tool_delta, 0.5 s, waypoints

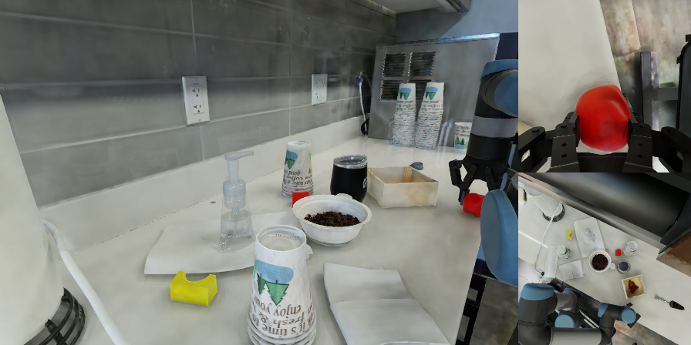R 493 285 609, 0 100 0, 57 0 -82, 38. Camera 317, -1 32 95, 100 3 0

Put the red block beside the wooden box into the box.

R504458418501500486462
